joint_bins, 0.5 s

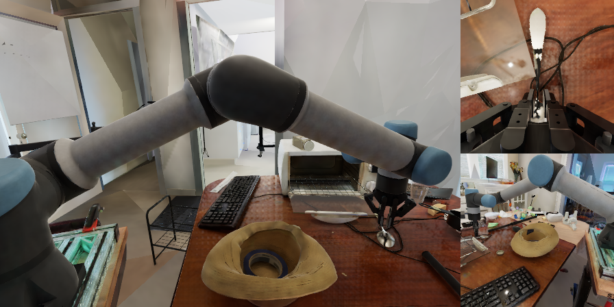R joints -182 -21 47 -117 -88 -53, 863 110 40, 3 4 -100, 77 -63 0, 13. Camera 269 -379 455, 23 93 -28, 97 -25 -5

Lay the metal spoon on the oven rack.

128 130 126 128 128 127 37
